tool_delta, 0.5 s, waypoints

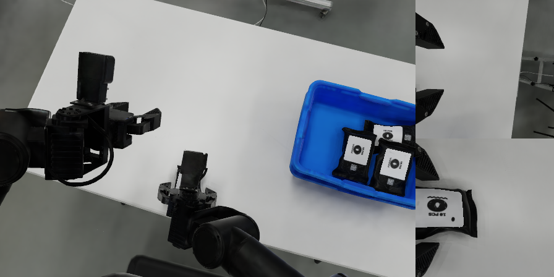R -49 1001 183, -2 91 41, 99 9 -14, 85. L -132 750 293, 27 81 52, 95 -15 -26, 59. Camera 1013, 0 95 30, 100 0 0

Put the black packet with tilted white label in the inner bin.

R501499500500500500435 L500500500500500500501
